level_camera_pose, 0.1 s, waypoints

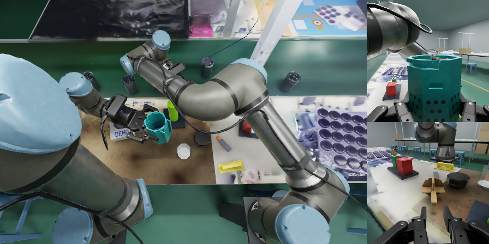R 39 707 429, 61 34 -72, -76 -1 -64, 32. L -82 556 222, 93 -1 -37, -37 0 -93, 69. Camera 749, -1 91 41, 100 1 0
R510677357561534428424499436032 L480639305593499463463500407069

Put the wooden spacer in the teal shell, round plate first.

R510676357561533428424500435033 L480639305593500463463500407029
